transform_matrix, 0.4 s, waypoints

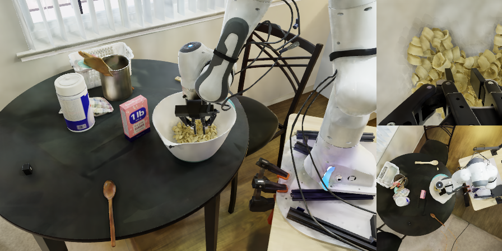R 439 -67 55, -10 -5 -99, 96 24 -11, 28. Camera 185 801 839, 25 -72 -64, -95 -32 0
matrix: -0.245 0.964 -0.099 0.439 0.969 0.241 -0.049 -0.067 -0.023 -0.108 -0.994 0.055; gripper: 0.028

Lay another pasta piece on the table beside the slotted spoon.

matrix: -0.245 0.965 -0.093 0.440 0.969 0.240 -0.057 -0.071 -0.032 -0.104 -0.994 0.049; gripper: 0.029
